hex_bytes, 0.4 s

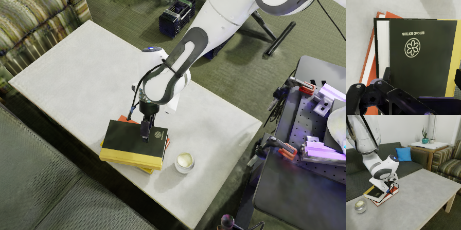R -96 901 396, -8 87 -49, -15 -50 -85, 89. Camera 1007, 0 88 47, 100 0 0

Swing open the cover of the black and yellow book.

8058A7751800800800000
